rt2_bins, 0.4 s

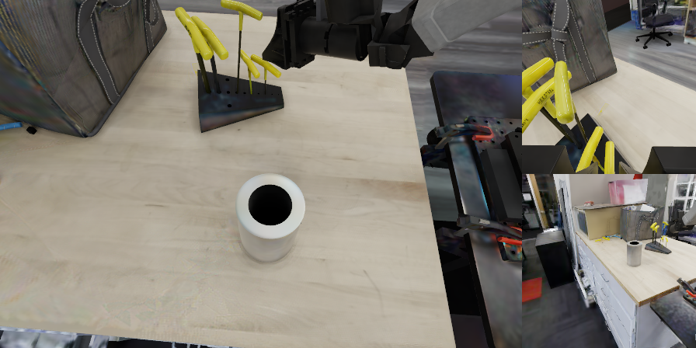R 493 -210 138, 77 -52 -36, -62 -76 -22, 23. Camera 483 277 574, 3 -46 -89, -100 -7 1

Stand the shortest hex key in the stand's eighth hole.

0 102 146 154 128 127 128 117
